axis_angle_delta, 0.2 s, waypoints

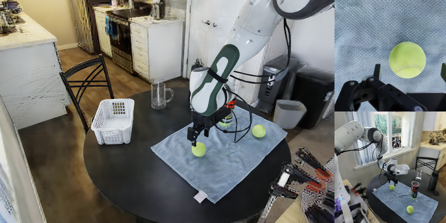R 570 57 88, -10 -3 -100, -13 99 -1, 88. Camera 63 635 744, 67 -51 -55, -60 -80 1

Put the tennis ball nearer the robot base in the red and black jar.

position: 0.7 0.3 0.0; rotation: 0.53 -0.19 -0.83 1.1
